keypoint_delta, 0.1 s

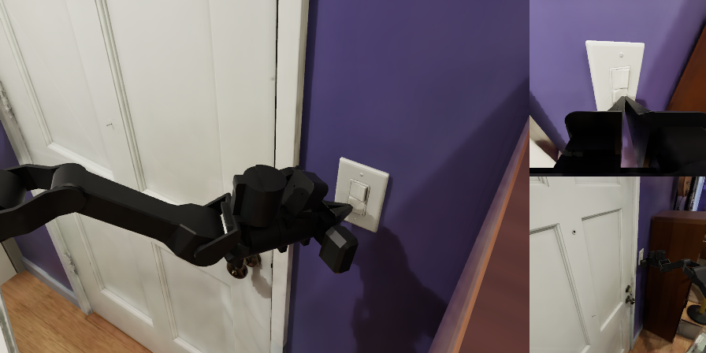R 132 483 523, 85 17 49, 50 -1 -86, 0. Camera 578, 0 62 78, 100 0 0

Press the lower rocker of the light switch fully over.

R500500500501500499501500499
